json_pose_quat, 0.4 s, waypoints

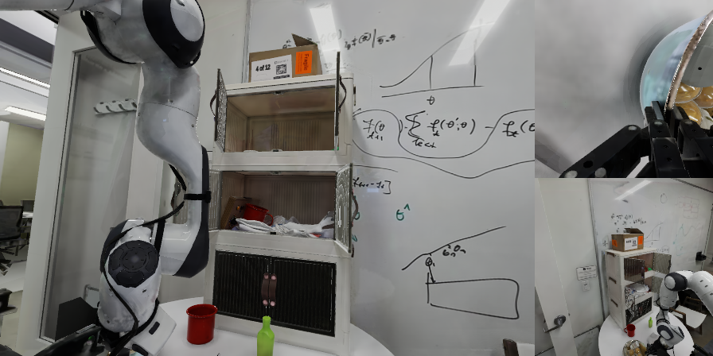R 424 110 70, 39 52 -76, 39 65 65, 9. Camera 3 -410 423, 91 41 8, 41 -91 4
{"arm": {"position": [0.424, 0.110, 0.070], "rotation": [0.123, 0.262, 0.900, 0.325], "gripper": 0.009}}

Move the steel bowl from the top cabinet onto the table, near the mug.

{"arm": {"position": [0.414, 0.103, 0.065], "rotation": [0.122, 0.259, 0.907, 0.309], "gripper": 0.000}}
